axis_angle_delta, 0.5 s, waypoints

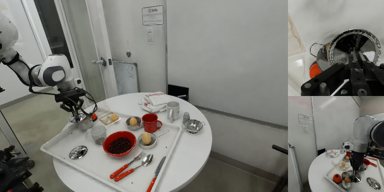R 540 255 130, -1 1 -100, -85 52 1, 2. Camera 149 -517 598, 72 52 -46, 54 -84 -9

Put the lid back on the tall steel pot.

position: 3.4 0.8 -0.9; rotation: -0.09 -0.48 0.87 0.9; gripper: 0.0
